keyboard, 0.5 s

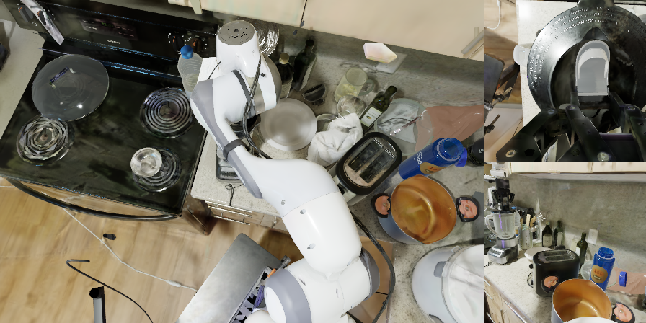R -9 843 410, 1 100 -1, 19 1 98, 39. Camera 1213, 0 95 30, 100 0 0

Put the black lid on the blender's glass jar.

> x38
